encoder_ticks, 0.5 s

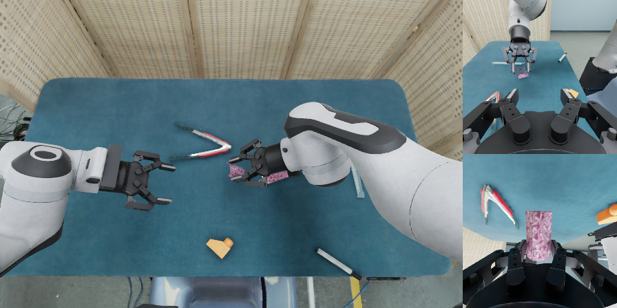R joints -26 24 35 -128 59 128 -6, 492 -8 133, -12 82 -56, -98 -18 -6, 44. L joints -15 -1 30 -145 -63 107 99, 416 158 206, 4 -87 -48, -100 -5 0, 74. Camera 248 2 856, 37 1 -93, 6 -100 2
1755,2323,2448,597,2718,3500,1980,44,1873,2040,2392,394,1330,3265,3169,74

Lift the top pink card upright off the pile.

1687,2422,2502,607,2891,3352,1870,44,1950,2374,2338,553,1104,2954,3356,74
